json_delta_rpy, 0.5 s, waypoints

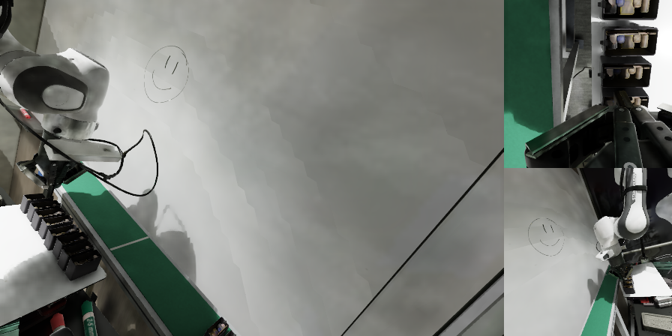R 343 122 110, -3 1 -100, -100 1 3, 0. Camera 92 -425 511, 91 34 -23, 41 -79 45

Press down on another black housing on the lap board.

{"arm": {"position": {"x": -7.6, "y": -22.4, "z": -8.6}, "rotation": {"roll": -0.5, "pitch": -0.2, "yaw": 0.5}}}
